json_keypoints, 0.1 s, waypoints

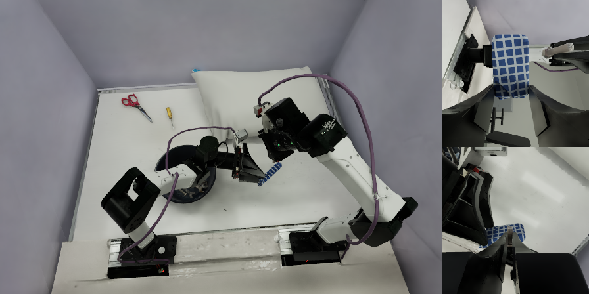R 227 -120 284, 41 26 -88, 53 -85 0, 8. L 181 -89 215, -16 -99 -5, -4 -4 100, 51. Camera -111 41 969, 47 -1 -88, -3 -100 -1
{"right": {"points": [177.7, -151.2, 388.9, 219.1, -108.3, 283.8, 234.0, -131.8, 283.7]}, "left": {"points": [200.6, 29.8, 220.6, 180.0, -90.0, 250.4, 182.9, -87.1, 179.4]}}

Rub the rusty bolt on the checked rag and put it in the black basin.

{"right": {"points": [178.2, -150.6, 389.2, 222.2, -111.2, 284.2, 233.0, -128.6, 284.2]}, "left": {"points": [201.9, 28.3, 221.8, 185.3, -91.2, 231.3, 185.9, -89.6, 199.7]}}
